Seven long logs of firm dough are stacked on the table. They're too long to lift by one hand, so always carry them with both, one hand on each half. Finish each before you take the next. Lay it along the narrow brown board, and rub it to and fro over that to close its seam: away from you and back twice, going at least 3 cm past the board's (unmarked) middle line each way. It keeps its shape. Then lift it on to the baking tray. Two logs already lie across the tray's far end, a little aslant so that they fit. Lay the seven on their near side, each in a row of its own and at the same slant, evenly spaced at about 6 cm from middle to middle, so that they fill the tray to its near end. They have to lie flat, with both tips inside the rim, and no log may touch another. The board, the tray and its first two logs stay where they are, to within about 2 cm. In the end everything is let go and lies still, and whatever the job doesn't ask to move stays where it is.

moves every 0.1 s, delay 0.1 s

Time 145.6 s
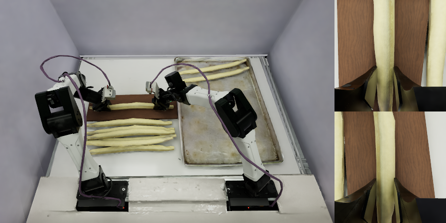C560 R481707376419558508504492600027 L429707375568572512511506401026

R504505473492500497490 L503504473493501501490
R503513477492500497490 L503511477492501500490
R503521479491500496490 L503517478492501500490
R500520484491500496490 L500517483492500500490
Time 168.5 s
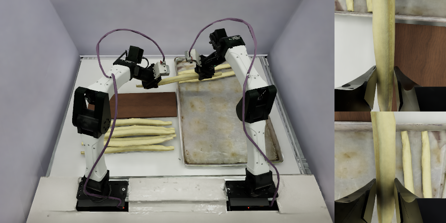C560 R539680403443581513497482598028 L490688399570566528519520404027

R565533519503498474500 L562486501499496494500
R566533519503498474500 L561485499499496494500
R566532518503498474500 L561483498499496494500
R567533519503498474500 L562482498499496493500
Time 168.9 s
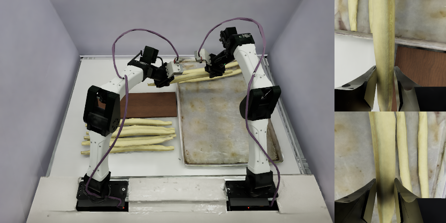C560 R553681407451586516496479598028 L504689403569565531521524405027

R567533520503498473500 L563482498499496493500
R567533520503497473500 L563481498499496493500
R568534520503498473500 L563483498499496493500
R568534520502498474500 L563484496499497492500
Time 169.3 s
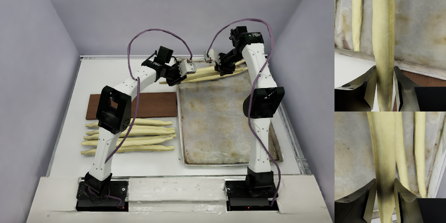C560 R567682412460589521495475597028 L518690407569564535522527406027

R567534519502498474500 L561484495499496492500
R560537519501497476500 L554489495499496493500
R553539515500498477500 L548494492498497493500
R544536513499498479500 L539494491498497494500
